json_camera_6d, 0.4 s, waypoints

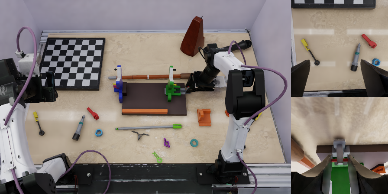R 201 -38 1066, -22 49 85, 0 87 -50, 26. L -370 -12 836, 1 -20 98, 100 0 -1, 86. Camera 957, -1 -48 -88
{"right": {"position": [0.201, -0.038, 1.066], "rotation": [0.976, 0.104, 0.190, 0.004, 0.868, -0.496], "gripper": 0.026}, "left": {"position": [-0.370, -0.012, 0.836], "rotation": [-0.005, -0.980, -0.201, 1.000, -0.004, -0.007], "gripper": 0.086}}

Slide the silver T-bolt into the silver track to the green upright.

{"right": {"position": [0.204, -0.037, 1.064], "rotation": [0.978, 0.113, 0.174, -0.010, 0.864, -0.504], "gripper": 0.015}, "left": {"position": [-0.370, -0.012, 0.836], "rotation": [-0.005, -0.980, -0.201, 1.000, -0.004, -0.007], "gripper": 0.087}}
